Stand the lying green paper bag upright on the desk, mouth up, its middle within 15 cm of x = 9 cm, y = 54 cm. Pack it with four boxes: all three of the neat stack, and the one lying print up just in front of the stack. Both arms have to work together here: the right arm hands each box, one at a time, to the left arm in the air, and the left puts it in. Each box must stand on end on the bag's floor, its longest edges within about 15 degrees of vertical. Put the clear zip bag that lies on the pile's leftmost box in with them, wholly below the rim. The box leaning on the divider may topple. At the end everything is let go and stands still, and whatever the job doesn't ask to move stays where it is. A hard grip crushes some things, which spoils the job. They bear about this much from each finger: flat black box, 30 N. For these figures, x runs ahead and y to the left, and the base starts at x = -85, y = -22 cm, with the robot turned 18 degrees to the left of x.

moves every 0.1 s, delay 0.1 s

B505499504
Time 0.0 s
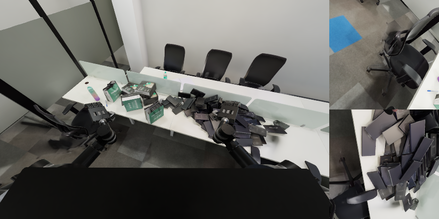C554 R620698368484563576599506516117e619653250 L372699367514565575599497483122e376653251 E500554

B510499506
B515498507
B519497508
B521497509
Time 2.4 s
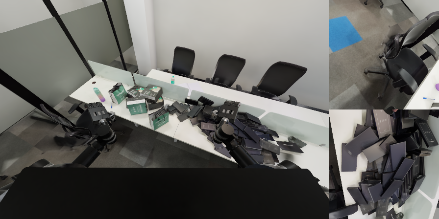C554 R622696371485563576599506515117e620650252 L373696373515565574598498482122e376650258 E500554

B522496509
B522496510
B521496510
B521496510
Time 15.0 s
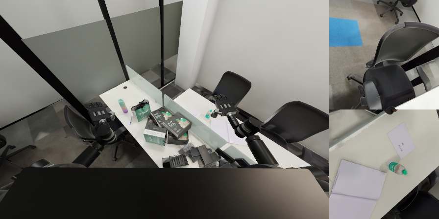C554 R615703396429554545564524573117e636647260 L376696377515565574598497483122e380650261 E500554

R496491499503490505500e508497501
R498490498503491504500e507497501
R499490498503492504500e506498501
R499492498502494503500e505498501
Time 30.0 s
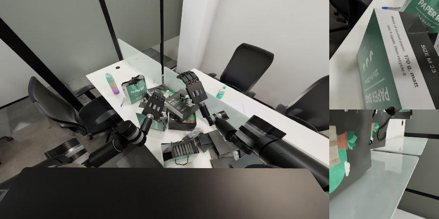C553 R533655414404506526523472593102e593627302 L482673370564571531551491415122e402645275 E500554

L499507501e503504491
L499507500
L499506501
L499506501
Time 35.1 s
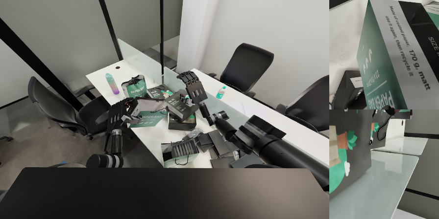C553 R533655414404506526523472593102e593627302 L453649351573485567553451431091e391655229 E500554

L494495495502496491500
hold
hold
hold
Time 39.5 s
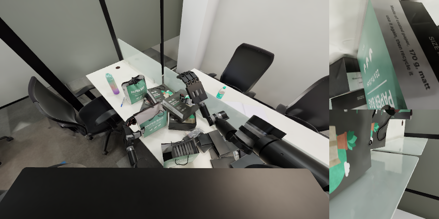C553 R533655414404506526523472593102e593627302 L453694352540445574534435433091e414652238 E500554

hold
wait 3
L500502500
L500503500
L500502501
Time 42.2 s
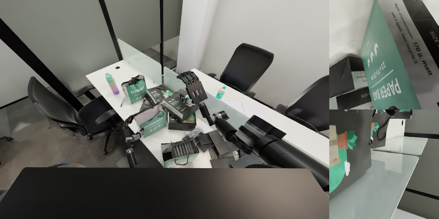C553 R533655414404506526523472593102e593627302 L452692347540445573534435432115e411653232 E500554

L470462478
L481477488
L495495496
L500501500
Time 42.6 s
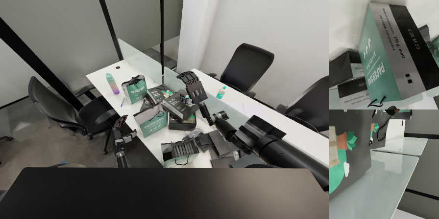C553 R533655414404506526523472593102e593627302 L443680339540445573534435432115e399653218 E500554

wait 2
L499478499500500500488
L497456499500500500488
L495448498
L495448498
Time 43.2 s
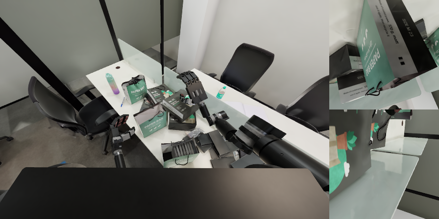C553 R533655414404506526523472593102e593627302 L443668339540445574535435433103e398653214 E500554

L495449498
L495449498
L497471498
L499493499
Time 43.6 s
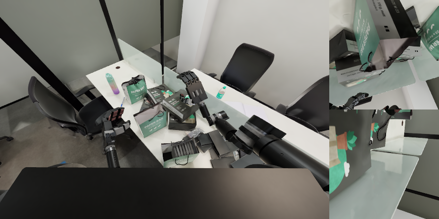C553 R533655414404506526523472593102e593627302 L441648338540445574535435433103e398651208 E500554

hold
hold
R501500500e500501500
R502501500499501501500e503502499
R502503500498501502500e507505497
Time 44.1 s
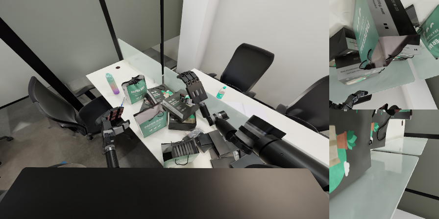C553 R533655414404506526523472593102e593628302 L441647338540445573534435433103e399651207 E500554

R505504500497500502500e511507496
R505505499497500502500e516508495
R508505499497500503500e518509494
R510504498496500504500e519510492
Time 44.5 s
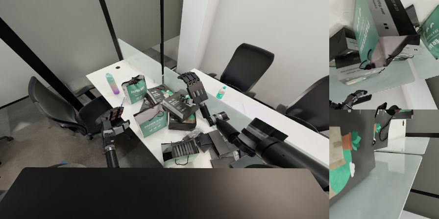C553 R535656414404504526525477594102e598631300 L441647338540445573534435433103e399651207 E500554

R510504497496501503500e526513489
R514502496496501503500e526514486
R516499495496500503500e528514483
R520496494496501503500e530514481
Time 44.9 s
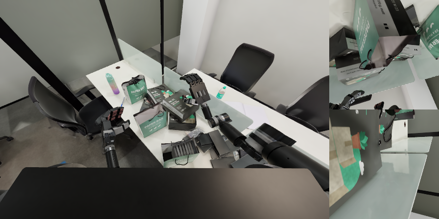C553 R539657413404501527526483595102e608636295 L441647338540445573534435433103e399651207 E500554

R521495490496501503500e532514479
R522492487497500502500e534513478
R522489485497500501500e535511476
R523486482e535510474
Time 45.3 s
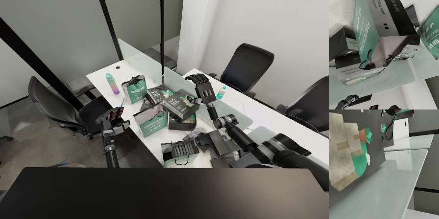C553 R548654409404500527527489596102e622641287 L441647338540445574534435433103e399651207 E500554

R523485478498500499500e536508472
R523483475498500497500e537506471
R522480472499499497500e536504470
R521479469500499496500e534501470
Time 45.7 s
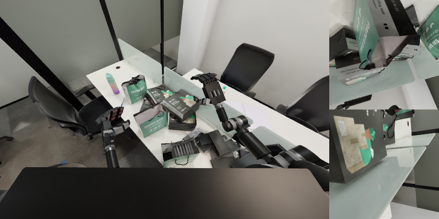C553 R557646400404503527527491596102e637644276 L441647338540445573534435433103e399651207 E500554

R519479466500499495500e534499470
R515479463500498494500e533497470
R513479461500498494500e531495470
R510480460500498493500e530493471
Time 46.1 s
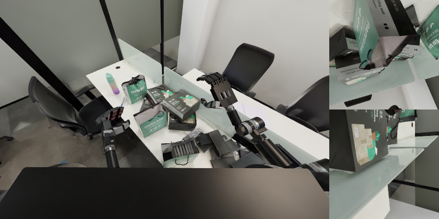C553 R565637385404511525524488596102e651643264 L441647338540445573534435433103e399651207 E500554

R507482459501498492500e528491473
R505484459501497492500e526490475
R503487461500497493500e523490477
R502488463501498493500e520490479
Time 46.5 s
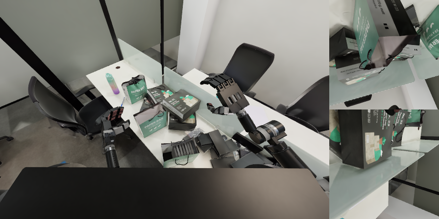C553 R568629368405522523520484597102e663639253 L441647338540445573534435433103e399651207 E500554

R500490465501497493500e518490481
R498493468500497494500e516490484
R499494473500499494500e513491487
R498496477500498496500e510493490
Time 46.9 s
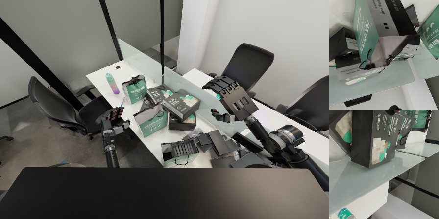C553 R569624355407531520515481597102e670635246 L441647338540445573534435433103e399651207 E500554

R498498483500498497500e507495492
R499500491e504497496
R499501496e501499499
R498502498
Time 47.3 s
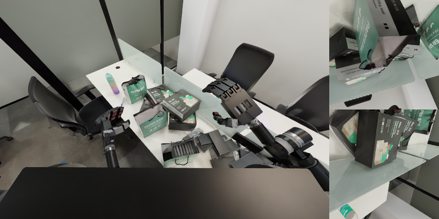C553 R569623349408535520513480597102e673633243 L441647338540445573534435433103e399651207 E500554

R499501499
R499501499
R498502499
R499501499
hold
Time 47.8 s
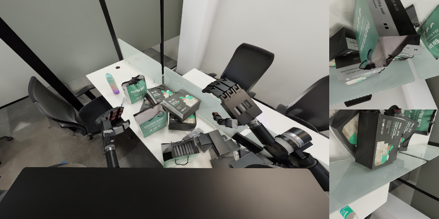C553 R569623349408534519513480597102e673633243 L441647338540445573534435433103e399651207 E500554

hold
R501500500e499501498
R505497500501501502500e498501494
R511493500503502503500e497502487
R515493499502503505500e496502481
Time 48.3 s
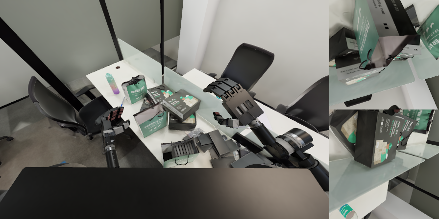C553 R570622349408532520514479597102e673633241 L441647338540445573534435433103e399651207 E500554

R523492499503504506500e495502475
R528493497504504507500e494501469
R535495494505505505500e493499463
R541497490504505504500e493496459
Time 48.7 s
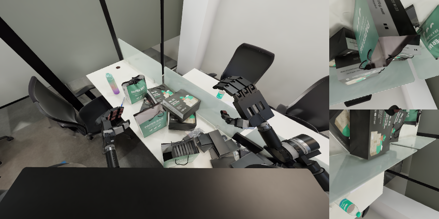C553 R581618348407522528522474594102e671634230 L441647338540445573534435433103e399651207 E500554

R547501487504506502500e493493455
R550506482504506500500e492489453
R552511475503506498500e492484451
R553516469502505495500e493479450
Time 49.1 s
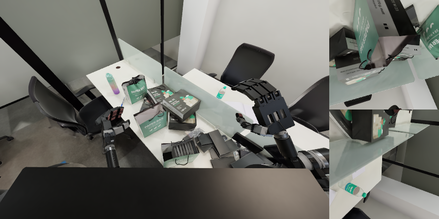C553 R601617342409517537530468590102e668630211 L441647338540445573534435433103e399651207 E500554

R553522463500503492500e493474451
R552526456497501490500e493469452
R550528450495500488500e494464454
R548530445493499486500e494460457
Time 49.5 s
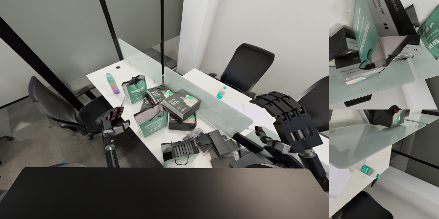C553 R624625326413528541530463588102e666618191 L441647338540445573534435432103e399651207 E500554

R545531440490497486500e495458461
R543530436488496486500e496455466
R541528433486495485500e497454470
R538525432484494486500e497454475
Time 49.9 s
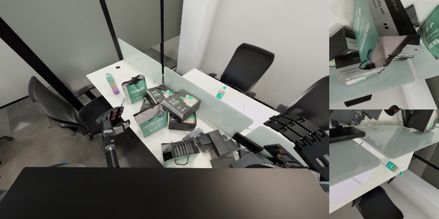C553 R643636301420550532518469593102e664601175 L441647338540445573534435432103e399651207 E500554

R535521433483494487500e498456480
R532516436483494489500e498459485
R529511441483495490500e498463489
R525508448485495492500e499468492
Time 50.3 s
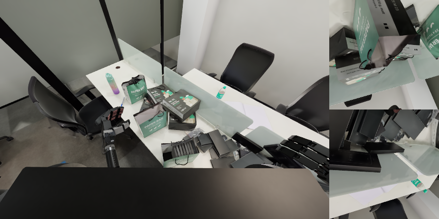C553 R658642274429569513505487599102e664583167 L441647338540445573534435432103e399651207 E500554

R520505456487496494500e500474495
R515503467489498495500e499480496
R509503480493499497500e499488498
R504503490496499499500e501496500
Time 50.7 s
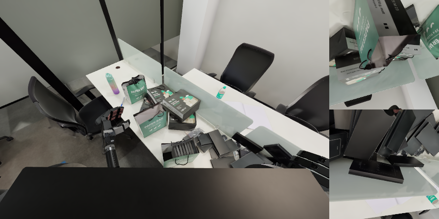C553 R666643260435576500500500600102e663573165 L441647338540445573534435432103e399651207 E500554

R501504495497500500500
R501504497
R501504496
R501504496
R501503496
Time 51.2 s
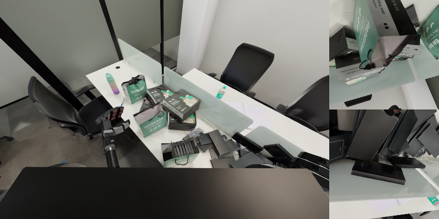C553 R666643258435576499500502600102e663572165 L441647338540445573534435433103e399651207 E500554

R500502498
hold
hold
hold
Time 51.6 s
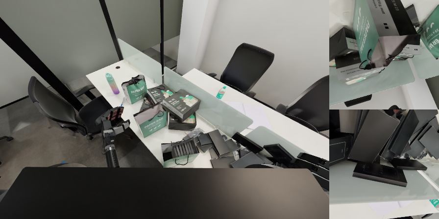C553 R666644258435576497500503600102e663572165 L441647338540445573534435433103e399651208 E500554

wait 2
L502498502501501500500e500501502
L508494505502503501500e499502506
L516489510503506502500e498504512
L525483515505509503500e497505518
L533476517507512504500e497506524
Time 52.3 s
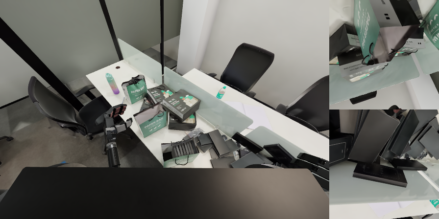C553 R666644258435576497500503600102e663572165 L447644342546443568531438428103e398652212 E500554

L539471518508515506500e495506530
L544466517510517507500e495506535
L549461514512518508500e495505540
L553458510514519511500e494503544
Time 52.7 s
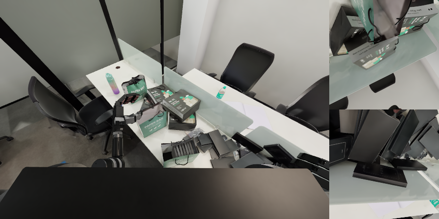C553 R666644258435576497500504600102e663572165 L465631349566441548518451415103e396654225 E500554

L555456505516521512500e494501548
L555455498517521513500e493498551
L553456491519521515500e493495553
L551458484522522516500e493491555
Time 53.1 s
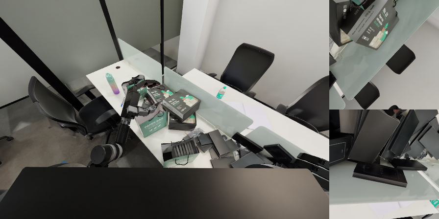C553 R666644258435576497500504600102e663572165 L489613350586450510496474404103e393654245 E500554

L547463479523521517500e492488556
L542468474524520518500e492483556
L536473469526520518500e492480555
L529480467527519519500e492476553
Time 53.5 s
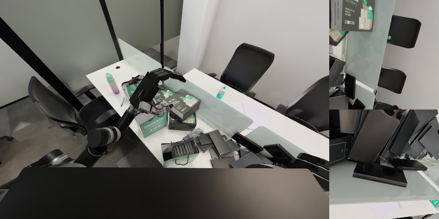C553 R666644258435576497500504600102e663572165 L509598339593480468468502405103e389648268 E500554

L522487468528518519500e493473551
L515492468527518518500e494471547
L508498471527517518500e493468545
L501502475527516518500e493466542
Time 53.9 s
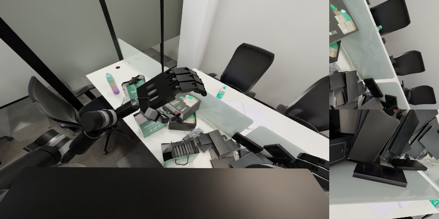C553 R666644258435576497500504600102e663572165 L518594325579524444439524424103e385636289 E500554

L496505479526514517500e493465538
L491507483525513515500e493465534
L488508488523513514500e493465530
L486508492521512513500e495467526
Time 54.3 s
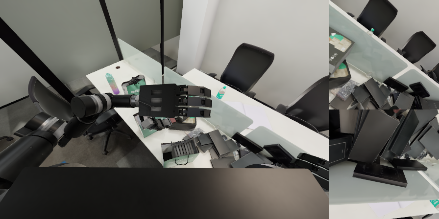C553 R666644258435576497500504600102e663572165 L516597316556564446418530451103e382622304 E500554

L484507495519510512500e495470521
L484506497516508511500e495473518
L486505499514507509500e496476514
L488504500511506507500e497481511
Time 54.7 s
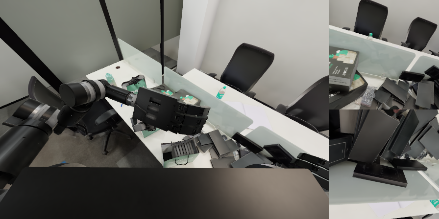C553 R666644258435576497500504600102e663572165 L510600314535584459407524471103e380610313 E500554

L491502501508504505500e498487507
L495501501505502502500e498492504
Le499497501
hold
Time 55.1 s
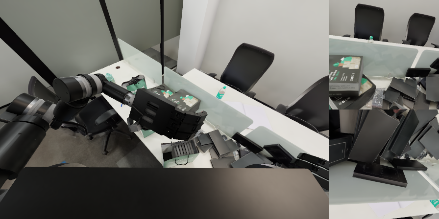C553 R666644258435576497500504600102e663573165 L507601314528590467405521478103e379604316 E500554

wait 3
R503505501e503504502
R509517503501500501500e507516507
R515532507502501501500e512529513
R519545510502502501500e515538519
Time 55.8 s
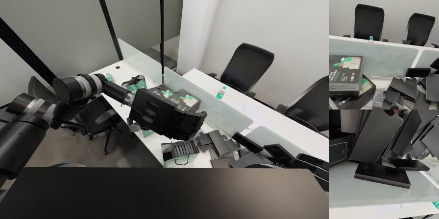C553 R669649258434576498500503600102e665577167 L507601314528590467405521478103e379604316 E500554

R520553511e518542526
R521555513e520542531
R520552513499499500500e520537534
R518544511498498500500e518530532
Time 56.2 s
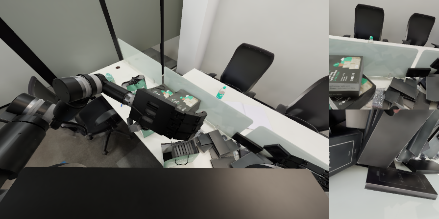C553 R678671263434575499501502600102e672593177 L507601314528590467405521478103e379604316 E500554

R515533508498499499500e513521526
R509519506e507511515
R503507502e503504506
hold
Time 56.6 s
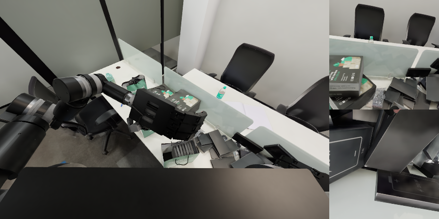C553 R682683265435576497500504600102e676601187 L507601314528590467405521478103e379604316 E500554

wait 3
R500501500
R500502500
R500502500
R500503501
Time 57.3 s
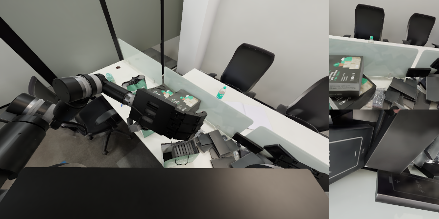C553 R683684265435576497500504600102e676602187 L507601314528590467405521478103e379604316 E500554

R500503501
R500502500
R500502500
R500503500
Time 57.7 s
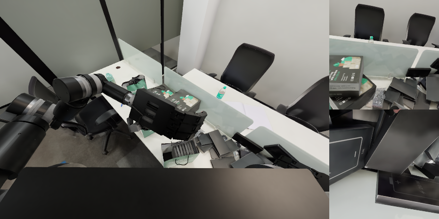C553 R683685266435576497500504600102e676602188 L507601314528590467405521478103e379604316 E500554

R500503500
R500503500
R500503500
R500502500500500501500
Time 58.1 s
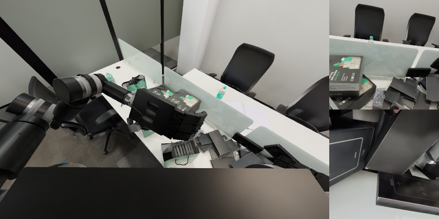C553 R683686266435576497500504600102e676603188 L507601314528590467405521478103e379604316 E500554

R500502500
R500503501
R499503501
R500503500
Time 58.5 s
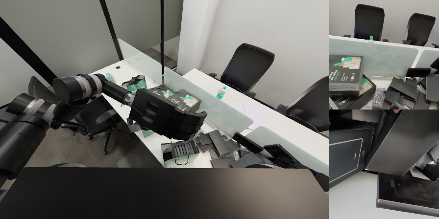C553 R683687266434575497500504600102e676604189 L507601314528590467405521478103e379604316 E500554

R500503500
R500502500
R500502500
R500503500
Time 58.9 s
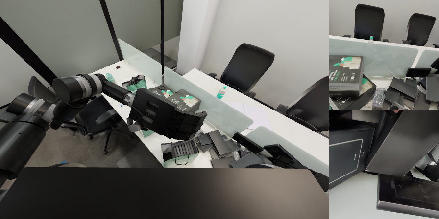C553 R683688266434575497500504600102e676605190 L507601314528590467405521478103e379604316 E500554

R500503500500499501500
R500503500
R500502501
R499502501
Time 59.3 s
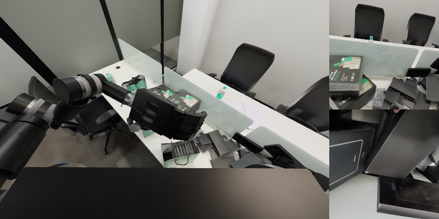C553 R683689266434575496499504600102e677606191 L507601314528590467405521478103e379604316 E500554

R500503501
R500503500
hold
hold
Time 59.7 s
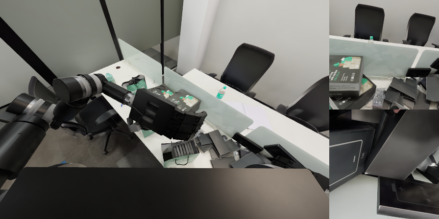C553 R682690266434575496499504600102e677607192 L507601314528590467405521478103e379604316 E500554

hold
hold
R500500500499500500466
R500500500500500500466
hold
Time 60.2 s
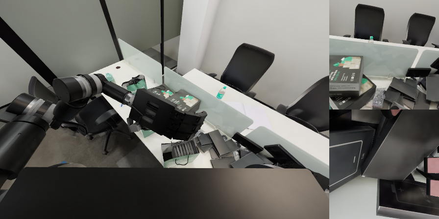C553 R682690266434575496499505600069e677607192 L507601314528590467405521478103e379604316 E500554

hold
hold
hold
hold
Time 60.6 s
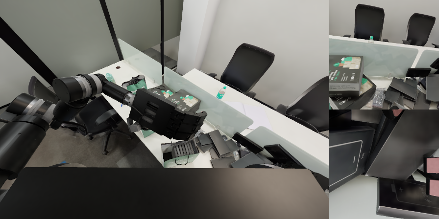C553 R682690266434575496499504600069e677605191 L507601314528590467405521478103e379604316 E500554

R495479497
R491458493
R481457495497499502500
R472461503495498503500
R466466509495497503500
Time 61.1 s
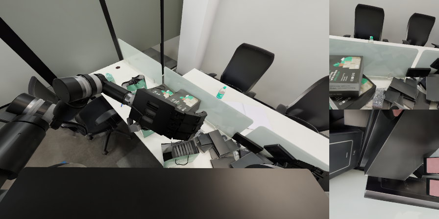C553 R676674266432573494499507600069e676594182 L507601314528590467405521478103e379604316 E500554

R463469512495497504500
R462470514494496505500
R463470514494496504500
R463470514495496504500
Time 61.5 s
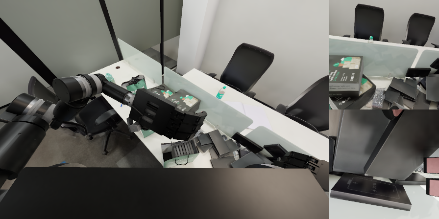C553 R661661271428568485494515599069e678582179 L507601314528590467405521478103e379604316 E500554

R462470514494496504500
R463470515494497504500
R463470514495497504500
R463470514495496504500
